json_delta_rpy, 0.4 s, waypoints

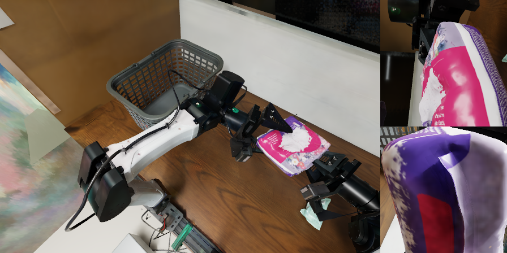R 317 -30 330, 23 97 -3, -3 4 100, 33. L 287 49 350, 21 -96 -19, -18 15 -97, 97. Camera -30 69 755, 44 36 -83, 63 -78 0

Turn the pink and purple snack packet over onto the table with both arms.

{"right": {"position": {"x": -6.4, "y": -1.5, "z": 17.1}, "rotation": {"roll": 1.6, "pitch": 1.8, "yaw": 9.1}, "grip": 0.17}, "left": {"position": {"x": 13.1, "y": -3.1, "z": -3.7}, "rotation": {"roll": -5.1, "pitch": -3.5, "yaw": -6.8}, "grip": 1.00}}
